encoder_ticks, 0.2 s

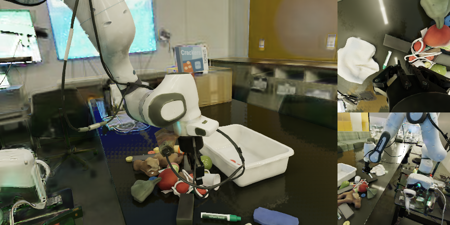R joints 24 32 -11 -124 3 162 26, 574 113 106, 12 -6 -99, 24 97 -3, 25. Camera 268 -431 528, 36 89 -30, 92 -39 -7
2321,2414,1920,636,2080,3888,2344,25

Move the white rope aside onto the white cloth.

2289,2459,1964,728,2043,3816,2219,24
